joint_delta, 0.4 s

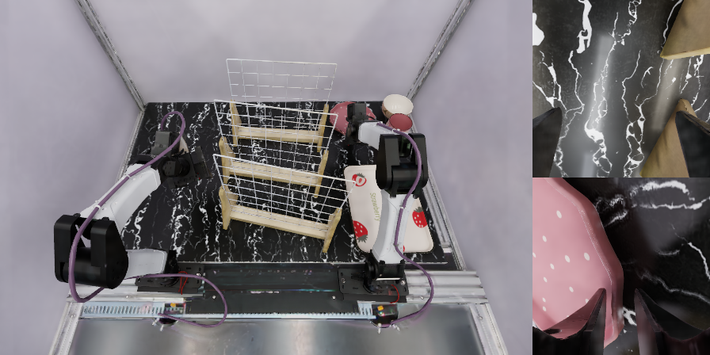R joints 4 128 89 -19 27 100, 549 -317 21, 51 -42 -75, -79 11 -60, 22. L joints -6 74 49 -32 4 -24, 292 252 97, 52 -13 -84, 21 -94 27, 88. Camera -142 -5 854, 51 3 -86, 4 -100 -1

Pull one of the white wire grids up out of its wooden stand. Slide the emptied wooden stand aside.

R503455501456502502523
